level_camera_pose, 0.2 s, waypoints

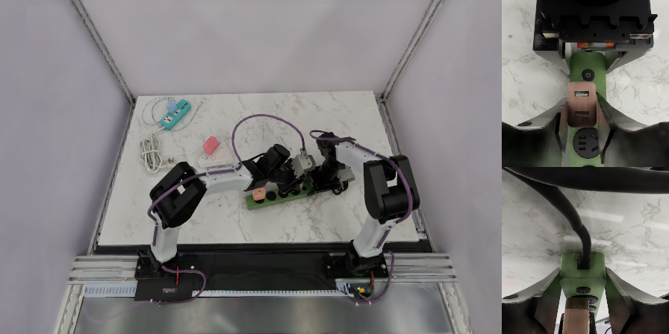R 188 926 447, -13 99 -4, 24 -1 -97, 45. L 136 880 442, 77 61 18, 25 -3 -97, 27. Camera 949, -3 86 50, 100 3 0
R547731362487599496524499403045 L534720361577561518525497403027

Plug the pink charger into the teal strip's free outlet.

R554734362498600496521496402035 L535713361580558519524498403000
